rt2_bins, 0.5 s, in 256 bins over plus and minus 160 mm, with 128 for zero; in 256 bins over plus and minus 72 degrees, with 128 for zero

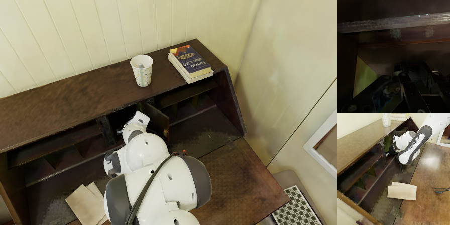R 798 -104 27, 73 -7 -68, 10 99 1, 25. Camera 148 -2 897, 57 -28 -77, -44 -90 0

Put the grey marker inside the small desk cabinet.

0 63 133 143 127 138 129 183
